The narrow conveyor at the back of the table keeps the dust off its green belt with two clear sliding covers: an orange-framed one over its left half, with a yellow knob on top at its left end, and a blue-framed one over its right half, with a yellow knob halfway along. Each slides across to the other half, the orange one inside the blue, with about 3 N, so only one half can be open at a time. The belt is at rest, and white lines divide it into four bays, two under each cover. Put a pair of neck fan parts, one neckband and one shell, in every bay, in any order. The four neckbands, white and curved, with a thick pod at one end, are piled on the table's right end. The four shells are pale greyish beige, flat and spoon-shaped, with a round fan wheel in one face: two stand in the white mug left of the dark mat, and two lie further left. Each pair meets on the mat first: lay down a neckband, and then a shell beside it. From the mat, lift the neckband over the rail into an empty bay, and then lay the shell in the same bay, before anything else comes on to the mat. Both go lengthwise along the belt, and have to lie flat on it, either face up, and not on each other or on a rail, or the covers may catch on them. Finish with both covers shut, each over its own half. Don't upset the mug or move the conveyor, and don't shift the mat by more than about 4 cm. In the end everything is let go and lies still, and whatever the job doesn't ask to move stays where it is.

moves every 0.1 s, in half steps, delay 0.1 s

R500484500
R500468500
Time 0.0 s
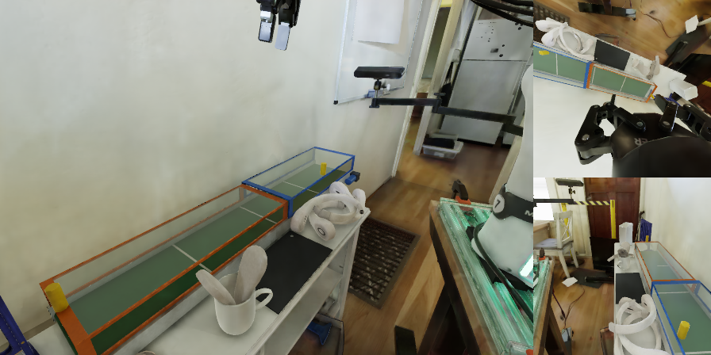C525 R498498371479598498467491406088e628426345

R504454505
R509442511
R525472539
R541506567499502496500
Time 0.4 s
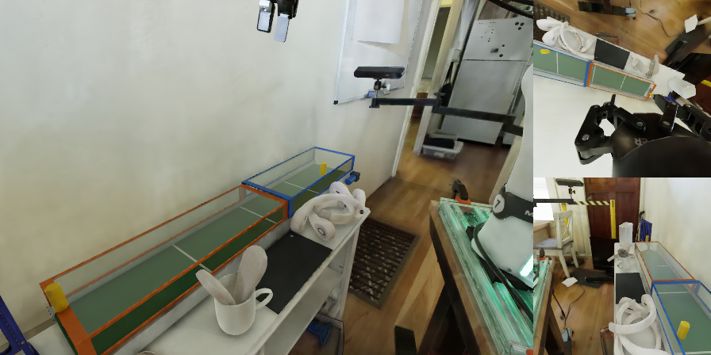C525 R498494372478598498467491406088e628426346

R561554602500500493462
R576590626501500492462
R583614638501500492466
R581624642502500493476
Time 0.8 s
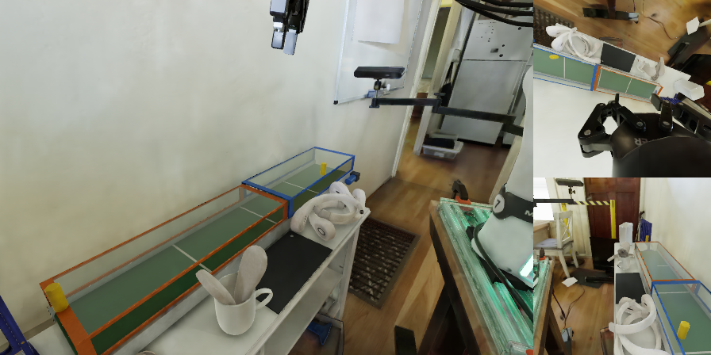C525 R505501385482598497465491407069e629426347

R577626640504500495487
R573628638505500494500
R570626638504500492500
R570626638504500492500
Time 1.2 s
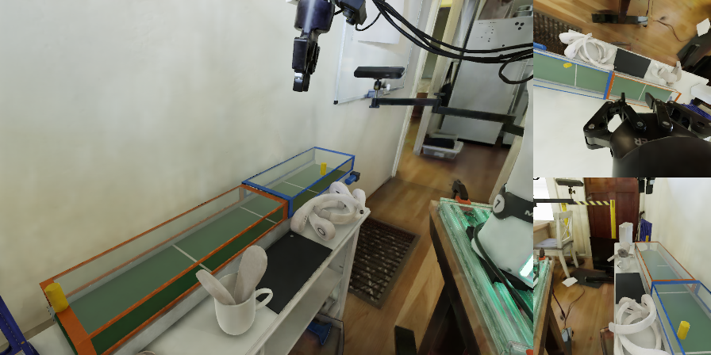C525 R517520406486599497462492408051e626426350

R567626640504500492500
R568628642504500489500
R568628645504498489500
R568630645504498489500
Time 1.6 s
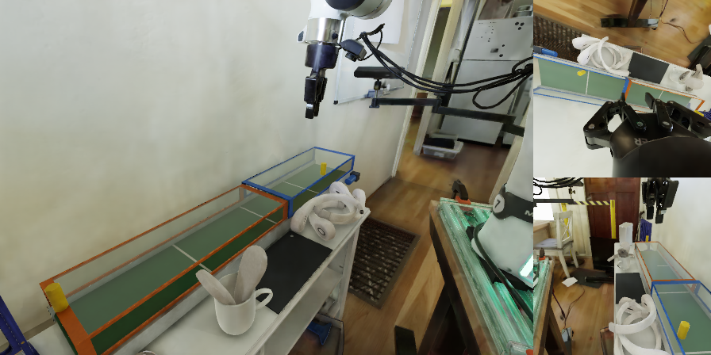C525 R528539426491600498460494409051e618427357

R564628650504498489500
R558626655503500490500
R552626657501500492500
R549628659502500493500
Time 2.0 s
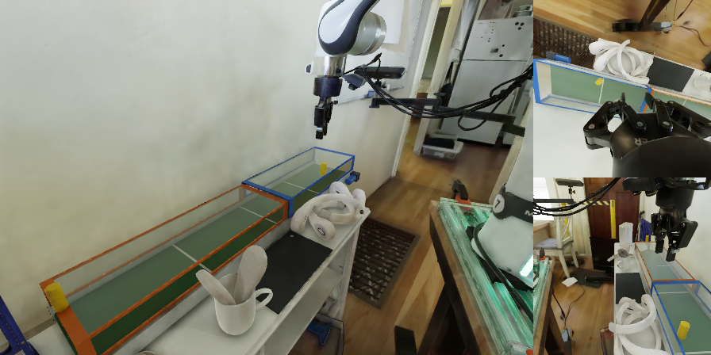C525 R541558446496600499459498409051e605430368

R544628650501500494500
R541628640
R526618606500498497500
R512610579
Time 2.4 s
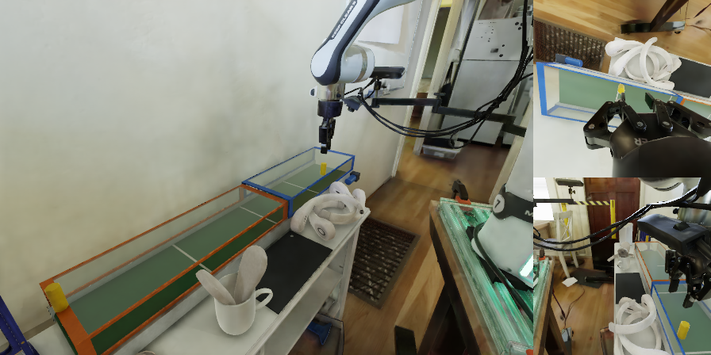C525 R550577465500600499457499410051e592439382

R495590546
R486572528
R485554519
R486544518
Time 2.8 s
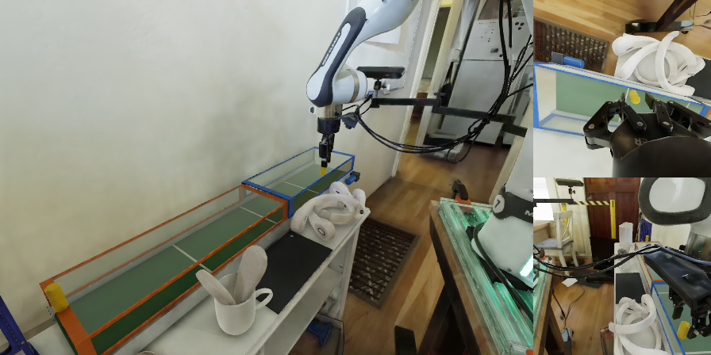C525 R552591470502600499458500409051e585448390

R491526517
R494514515
R494504512
R493498510
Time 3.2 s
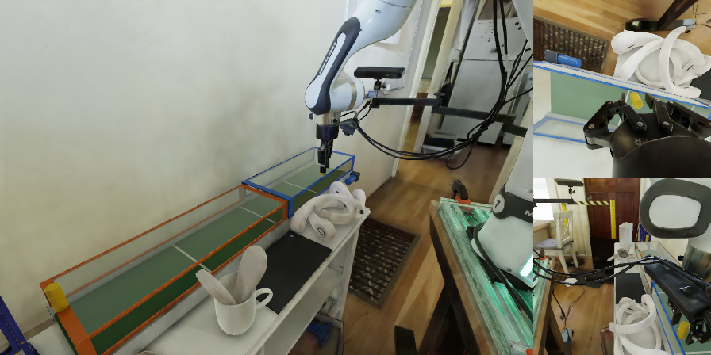C525 R552596470502600499458500409051e583450392

R493496510
R494496509
R494496509502498506460
R494496509502498506460
R496498505502500503460
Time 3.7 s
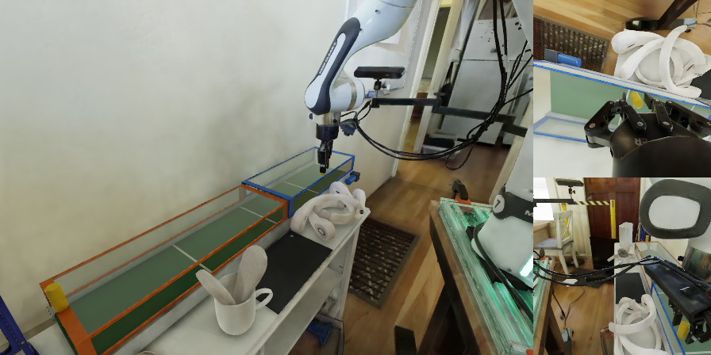C525 R551596471501600499458500409036e583450393

R498498504501500502464
R502498506501500502474
R504498509503500500477
R503498508503500500477
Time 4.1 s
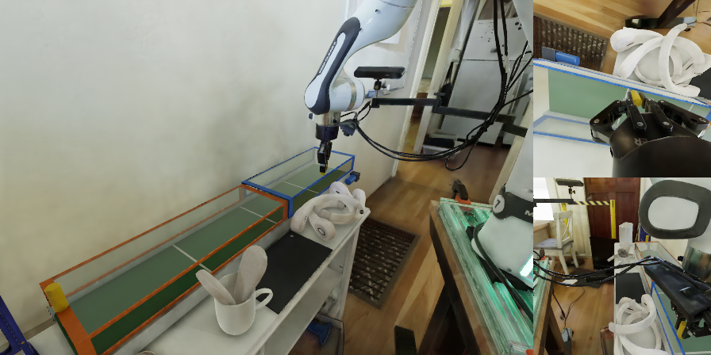C525 R551596470500600499458499409023e583450392

R503498508503500500477
R503498508
R503498508
R503498508
R503498508
R503498508
R503498508
R503498508
R485498484
R467500460
R434500420
R400500380
R375500346
R360500330
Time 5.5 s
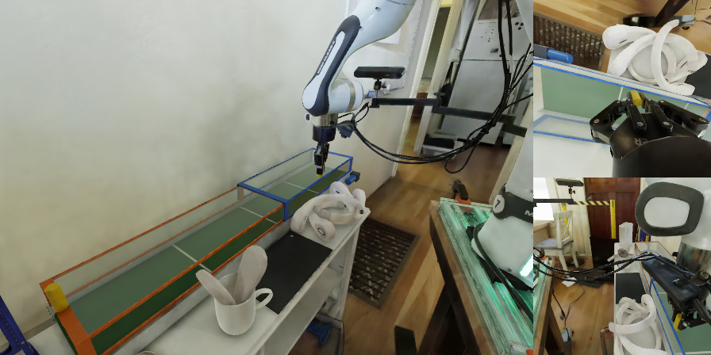C525 R545596463500600499458499409023e582449389

R359500329
R364500335
R370500343
R374500349
